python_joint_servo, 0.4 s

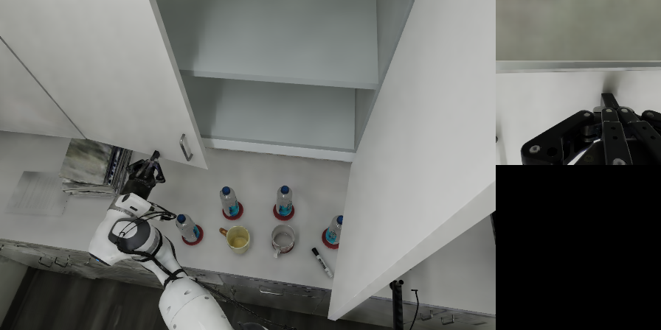R joints 24 13 19 -91 -99 121 103, 691 370 513, 97 -25 -7, 25 97 2, 0. Camera 148 -2 1408, 49 8 -87, 4 -100 -7
arm.servo_j([0.424, 0.231, 0.336, -1.587, -1.723, 2.120, 1.802])
arm.gripper.move(0.000)

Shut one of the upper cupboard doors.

arm.servo_j([0.400, 0.297, 0.320, -1.498, -1.733, 2.184, 1.770])
